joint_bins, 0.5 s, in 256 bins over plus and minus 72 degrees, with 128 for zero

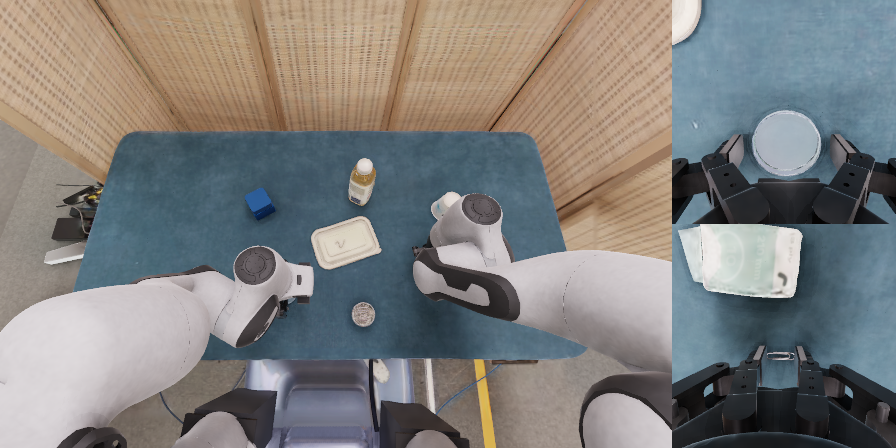R joints -24 24 20 -137 -22 158 136, 496 -254 19, 0 0 -100, -25 97 0, 26. L joints -7 11 -9 -159 9 170 17, 363 136 16, 0 0 -100, -100 -8 0, 76. Camera 254 -7 852, 35 2 -94, 8 -100 0

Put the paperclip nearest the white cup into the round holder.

123 98 145 114 153 115 124 1 128 128 128 128 128 128 128 228
